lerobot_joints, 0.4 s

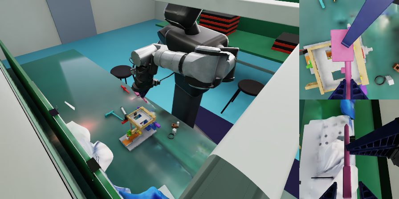R joints 15 -42 19 -129 54 -20 -99, 320 -52 289, 57 82 0, 0 0 100, 29. L joints -110 53 -83 -108 -72 -68 -80, 324 4 297, 0 -25 -97, -100 0 0, 7. Camera 644 618 871, -39 -65 -65, -86 51 0
{"right_j1.pos": 14.9, "right_j2.pos": -42.1, "right_j3.pos": 19.5, "right_j4.pos": -129.2, "right_j5.pos": 53.8, "right_j6.pos": -19.9, "right_j7.pos": -99.4, "right_grip.pos": 28, "left_j1.pos": -109.9, "left_j2.pos": 53.2, "left_j3.pos": -82.7, "left_j4.pos": -107.9, "left_j5.pos": -72.1, "left_j6.pos": -67.9, "left_j7.pos": -79.6, "left_grip.pos": 7}

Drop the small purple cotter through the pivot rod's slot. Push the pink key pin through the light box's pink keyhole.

{"right_j1.pos": 12.8, "right_j2.pos": -42.5, "right_j3.pos": 21.5, "right_j4.pos": -128.9, "right_j5.pos": 54.9, "right_j6.pos": -17.8, "right_j7.pos": -98.3, "right_grip.pos": 25, "left_j1.pos": -109.9, "left_j2.pos": 53.2, "left_j3.pos": -82.7, "left_j4.pos": -107.9, "left_j5.pos": -72.1, "left_j6.pos": -67.9, "left_j7.pos": -79.6, "left_grip.pos": 0}
